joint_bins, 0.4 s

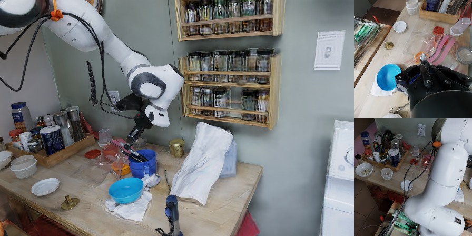R joints -2 19 -9 -116 36 108 40, 506 32 121, -24 57 -79, 94 33 -5, 11. Camera -84 -595 521, 78 52 -34, 53 -85 -9

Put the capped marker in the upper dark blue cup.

129 128 128 128 127 128 128 0
